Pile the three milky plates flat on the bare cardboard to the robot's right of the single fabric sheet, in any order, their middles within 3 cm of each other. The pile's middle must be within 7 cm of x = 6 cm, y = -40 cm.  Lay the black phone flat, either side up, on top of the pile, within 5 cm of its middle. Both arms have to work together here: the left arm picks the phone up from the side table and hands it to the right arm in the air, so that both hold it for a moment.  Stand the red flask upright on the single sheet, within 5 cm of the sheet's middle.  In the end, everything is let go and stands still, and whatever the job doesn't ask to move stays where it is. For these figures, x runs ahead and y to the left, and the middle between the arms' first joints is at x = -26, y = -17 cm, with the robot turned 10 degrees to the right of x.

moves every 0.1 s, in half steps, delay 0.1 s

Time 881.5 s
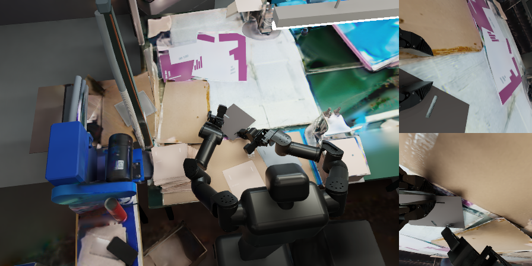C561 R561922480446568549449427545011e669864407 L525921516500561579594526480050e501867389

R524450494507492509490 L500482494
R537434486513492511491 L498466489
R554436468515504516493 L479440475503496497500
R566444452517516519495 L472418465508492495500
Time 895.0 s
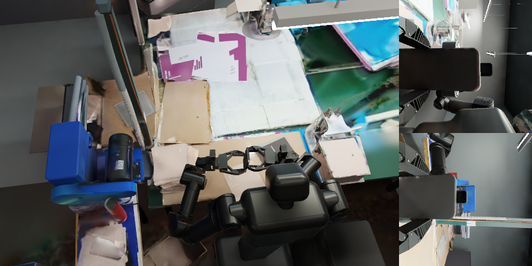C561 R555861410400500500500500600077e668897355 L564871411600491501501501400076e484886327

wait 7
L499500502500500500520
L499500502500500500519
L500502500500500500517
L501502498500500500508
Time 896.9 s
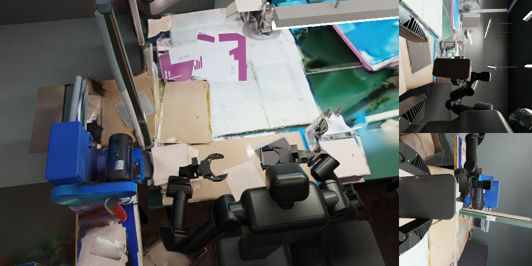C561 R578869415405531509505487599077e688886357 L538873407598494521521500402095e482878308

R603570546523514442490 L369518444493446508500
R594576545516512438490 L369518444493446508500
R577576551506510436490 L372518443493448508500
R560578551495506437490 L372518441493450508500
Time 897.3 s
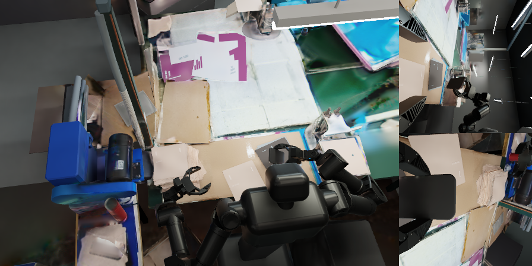C561 R599885424428566523505471596077e703869363 L512877396583501556556498417095e494870283

R545576557488504438490 L373520439491450507500
R533576556482502438490 L374522437491452507500
R524578558476500436490e416422657 L375524434489454507500e555482465
R527582561473502433490e396414647 L375524434489454507500
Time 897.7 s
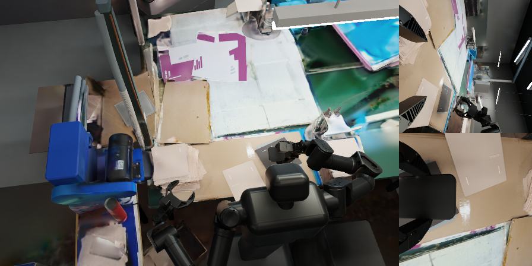C561 R607901433461591515497482598077e698855390 L486881384559508581581498441095e507865271

R529590561477504439490e394428617 L376526430487454506500
R528592557483504447490 L380528427488456504500
R521582531489502471490 L381530423486456503500
R509568516499502491490 L383530424486456503500e509470482
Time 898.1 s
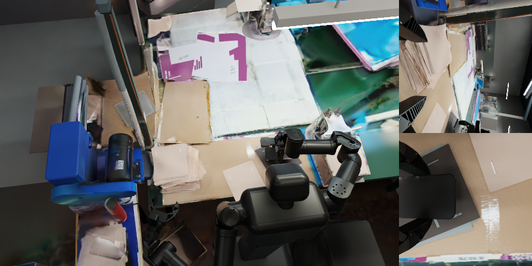C561 R611919442498600500494500600077e680845411 L461886370529517594596497471095e514862267

R506546506 L384532422486458503500e501470485
R500528500 L385532423487460502500
R498510506502500501518 L385530424487460502500
R499502504502500501518 L385530424487458502500
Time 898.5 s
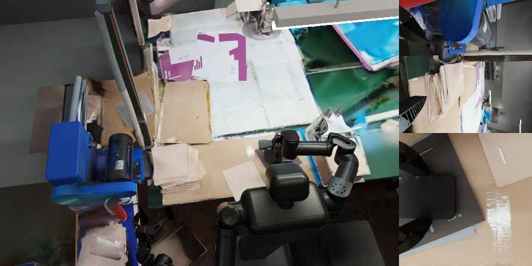C561 R612928443500600499495501600078e677849411 L436892354499527596600498502095e515858265

R500498506502500501516 L382532432487458502500
R501498504500500500509 L383536441489460500500
R501488504 L395534466496466501500
R501480504 L408534484498470499500
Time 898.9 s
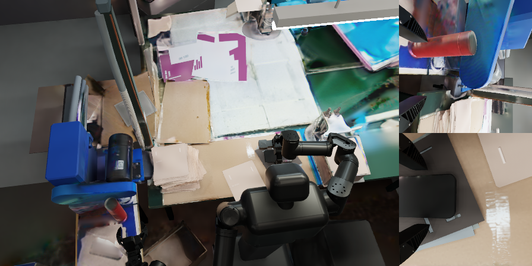C561 R612927443500600499494501600095e677848411 L412899341471534589595500531095e512859266

R501456503 L439526497500482500500e471510515
R502436501 L466518500500490500500
R501422504 L485512499
R501424504 L497506501
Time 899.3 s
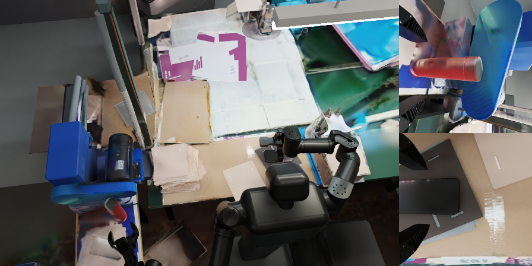C561 R612918443500600499495501600095e678843413 L400903340459534585590500543095e507861269

R501444504
R501466504
R502486501
R502494501
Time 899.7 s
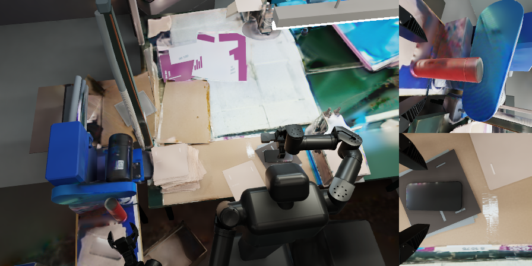C561 R611908443500600500494500600095e678837414 L400903340459534585590500543095e507861269

hold
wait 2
L496500511
L490502522
L480504544
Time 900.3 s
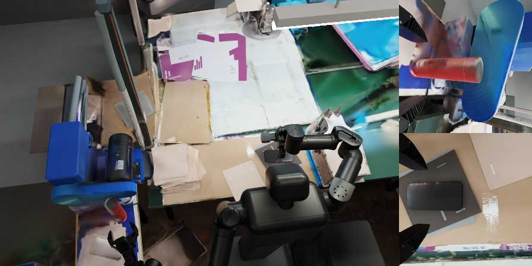C561 R612908443500600500495500600095e678836414 L400904341459534585590500543095e506862270

L473508558
L472508566
L472508564
L476504555
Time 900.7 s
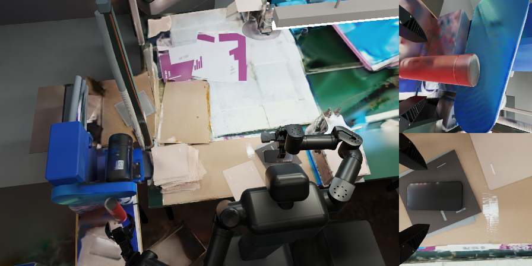C561 R612907443500600500495500600095e678836414 L394905353459534585590500543095e499864274

L479502546
L484502533
L489502526
L493500512500500500460
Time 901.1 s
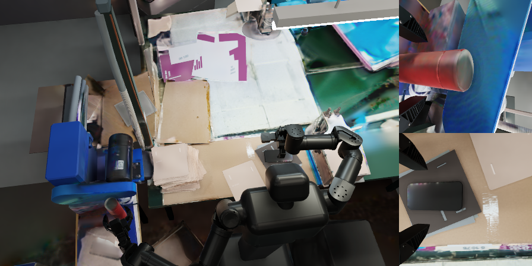C561 R612907443500600500495500600095e678836414 L390905361459534585590500543095e494865278

L496500505500500500460
L498502499500500500460
L500500500500500500476
L500502500500500500487
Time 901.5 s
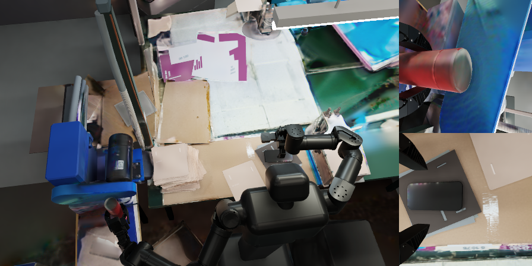C561 R612907443500600500495500600095e678836414 L390905363460534585590500543065e493865279

L500502500500500500487
L501490496500500500487
L502480494
L507460486
L509440482
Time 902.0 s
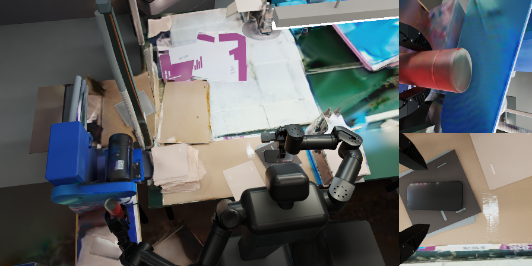C561 R612908443500600500495500600095e678836414 L391904361460536584590499543065e494864278

L508442484
L507456488
L504474495
L500480500
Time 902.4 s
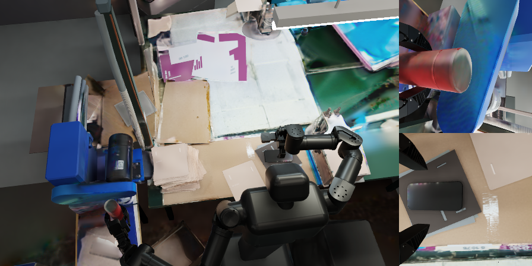C561 R612908443500600500495500600095e678836414 L392898358460536584590500543065e496861274

L501486504
L499486504
L499484504
L499484504
L499488504
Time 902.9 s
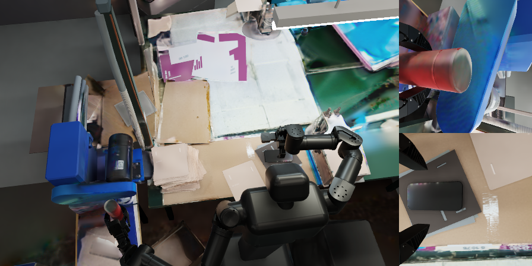C561 R612908443500600500495500600095e678836414 L392897358460535584590500543065e496861274

L499494502
L499496502
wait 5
L511494498500504500490
L525490496500508500490
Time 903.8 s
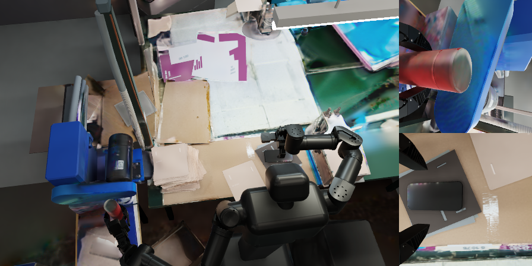C561 R612908443500600500495500600095e678836414 L393895358460534585591500542065e497860273

L556480486500516500490
L580474480498524499490
L601466473497532501490
L615460471499538502490
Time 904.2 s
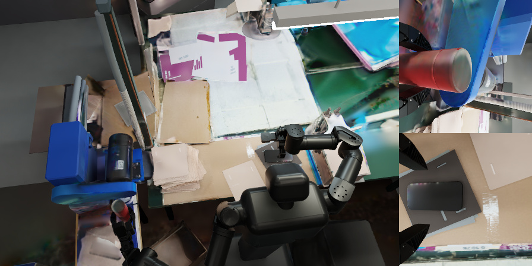C561 R612908443500600500495500600095e678836414 L406891356473534590596500528065e502857269

L622462474500538500490
L624466481498536499490
L628474493498538499490
L629478502498538499490
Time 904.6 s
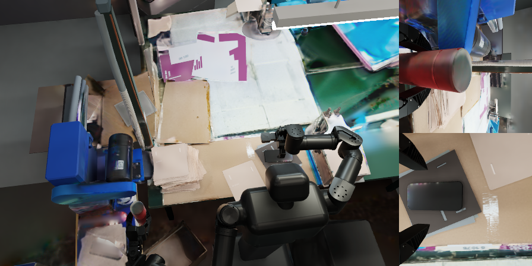C561 R612908443500600500495500600095e678836414 L432883352500534594600500500065e511850263

L629488513498534499490
L630498522498534499490
L633506531499534497490
L629508536499532497490
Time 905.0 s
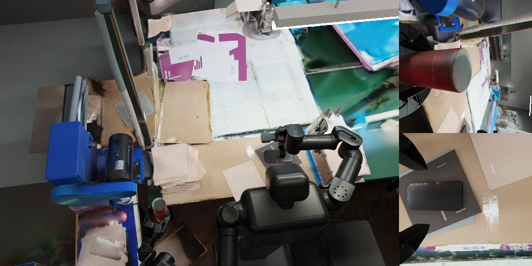C561 R612908443500600500495500600095e678836414 L458880356524534591597501474065e519846260

L631508537499532497490
L631508539501532498490
L631508539501532498490e496466494
L633508539499532497490e481458493
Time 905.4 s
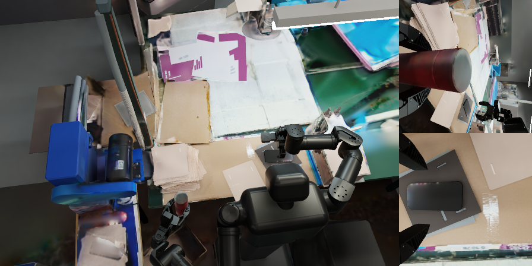C561 R612908443500600500495500600095e678836414 L484880364544534583588502453065e522844259

L633512539497532497490
L631508543499532497490
L629504549499530497490e450488508
L628502552499528497490e433492514
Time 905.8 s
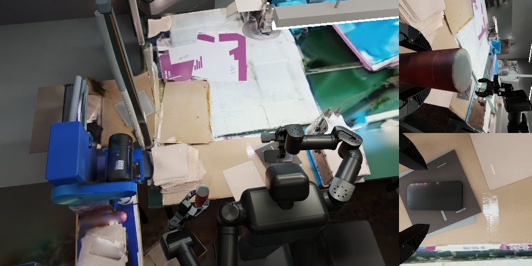C561 R612908443500600500495500600095e678836414 L510882373561535571575502434065e516840259

L628504552497528497490
L625502556499526497490
L623498561501526498490
L621496565501526498490
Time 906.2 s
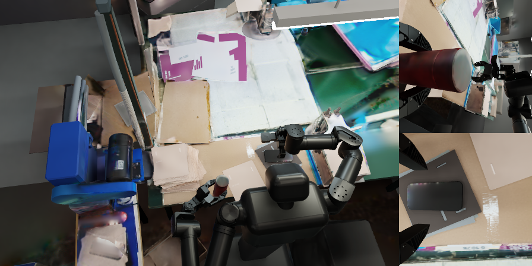C561 R612908443500600500495500600095e678836414 L534883385573535558562500422065e499843267

L619496566501524498490
L617494565501524498490
L599496555501520498490
L583500547502518501490
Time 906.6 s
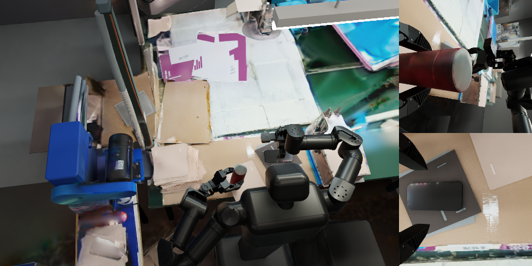C561 R612908443500600500495500600095e678836414 L557882399582534546549500413065e475854290

L560522534500512500490
L546540527500510500490
L525552513e484502556
L507550505e499508521
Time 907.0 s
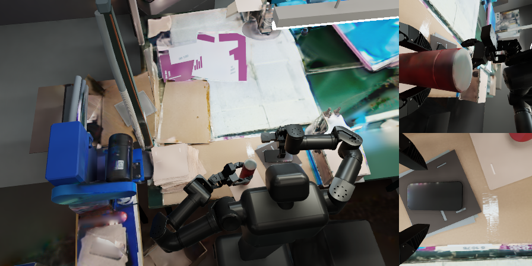C561 R612908443500600500495500600095e678836414 L568887406585534540542501409065e464856312

L501538498
L503522499
L503508499
hold
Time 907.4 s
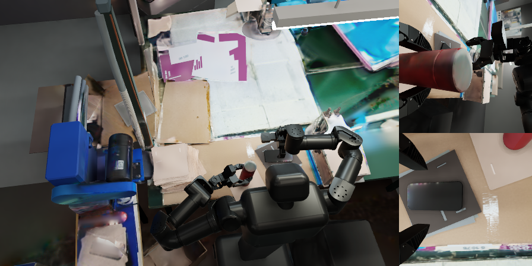C561 R612908443500600500495500600095e678836414 L569893406585534539542500409065e464857315

hold
hold
L500502500500500500531
L500502500500500500531
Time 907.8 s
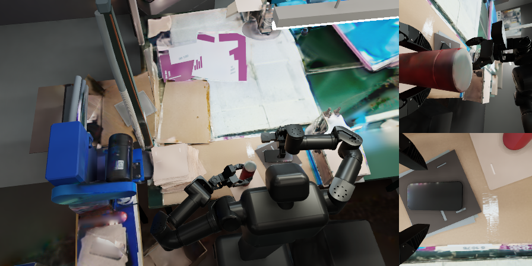C561 R612908443500600500495500600095e678836414 L569893406586534539541501409066e464857315

L498506499497500501526
L498506499497500501512
L486502493
L472500488
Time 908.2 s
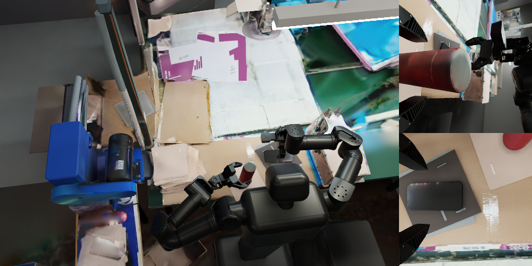C561 R612908443500600500495500600095e678836414 L569892406586534539541500409095e464857313

L445494476
L425486467
L415474463
L415458465
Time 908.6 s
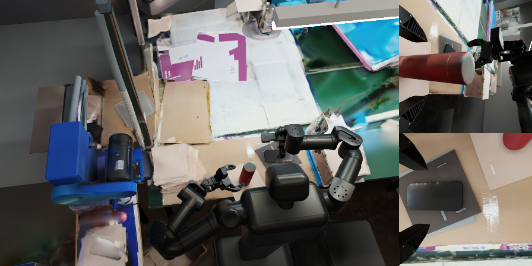C561 R612908443500600500495500600095e678836414 L557889400586534538540500408095e466851302

L436462477
L460476488
L483490494
L494498498
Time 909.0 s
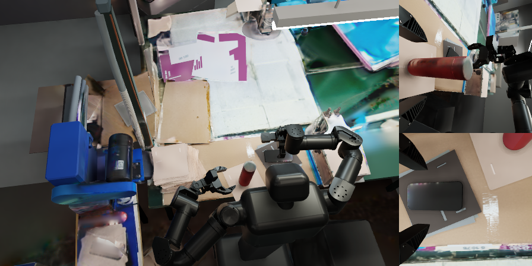C561 R612908443500600500495500600095e678836414 L547883396586534539541500409095e473849289

hold
hold
hold
hold
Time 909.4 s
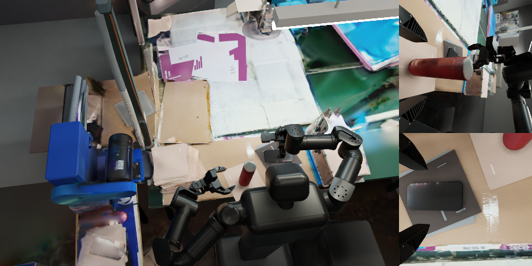C561 R612908443500600500495500600095e678836414 L546883395585534539541500409095e473849288

hold
hold
hold
hold
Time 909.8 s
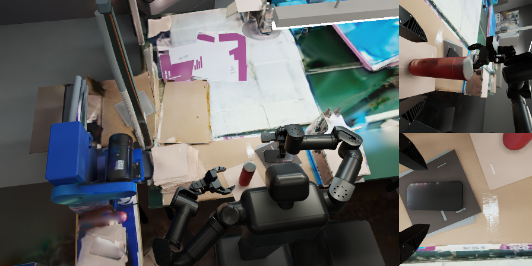C561 R612908443500600500495500600095e678836414 L546883395586534539541500409095e473849288

hold
hold
hold
hold
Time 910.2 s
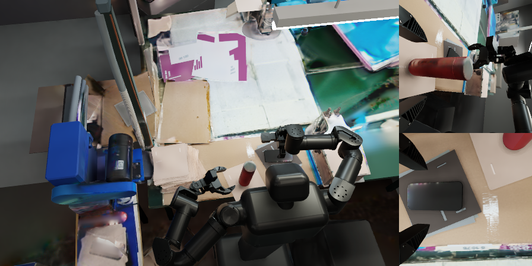C561 R612908443500600500495500600095e678836414 L546883395586534539541500409095e473849288

done
